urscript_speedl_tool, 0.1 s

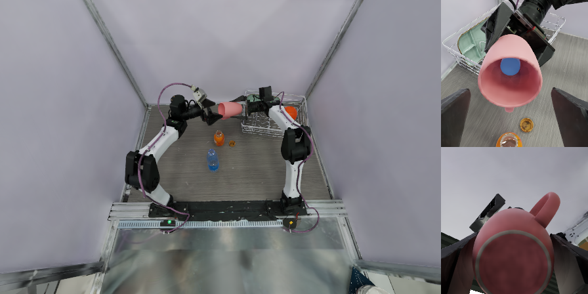R 48 686 626, -97 24 8, 9 64 -76, 72. L -32 637 583, 91 3 41, 42 -2 -91, 86. Camera 958, -2 87 50, 100 2 0

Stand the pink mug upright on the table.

speedl(in_tool([0.000, 0.000, 0.000, 0.00, 0.00, 0.00]), a=5) # right
rq_move(165) # right
speedl(in_tool([-0.041, -0.010, 0.072, 0.00, 0.00, 0.00]), a=5) # left
rq_move(0) # left
